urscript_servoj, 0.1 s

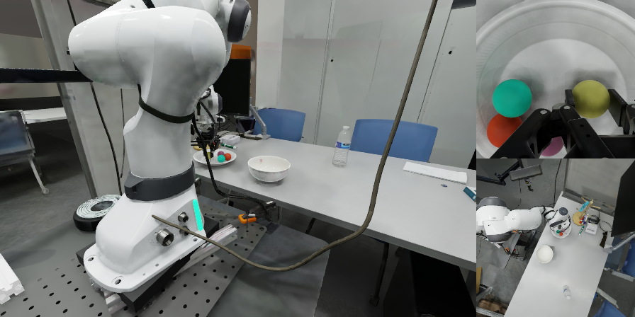R joints 12 53 21 -96 -30 144 48, 556 349 34, -1 0 -100, -4 100 0, 41. Camera -236 -311 405, 80 48 -36, 52 -86 0
servoj([0.2109, 0.9242, 0.3701, -1.6826, -0.5201, 2.5087, 0.8316])
rq_move(137)

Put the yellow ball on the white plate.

servoj([0.2006, 0.9211, 0.3776, -1.6891, -0.5165, 2.5119, 0.8248])
rq_move(106)
